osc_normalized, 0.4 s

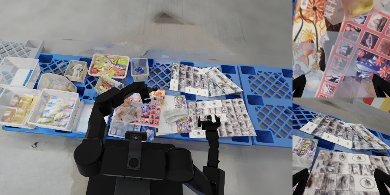R 378 -469 220, 94 -2 -33, 8 -95 30, 99. L 545 -25 131, 7 -21 -97, -95 -30 -1, 98. Camera -95 -41 1348, 46 1 -89, 7 -100 2

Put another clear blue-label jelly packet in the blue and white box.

[0.000, 0.000, 0.000, 0.000, 0.000, 0.000, -0.99, -0.021, -0.057, -0.243, -0.002, -0.009, -0.001, -0.79]
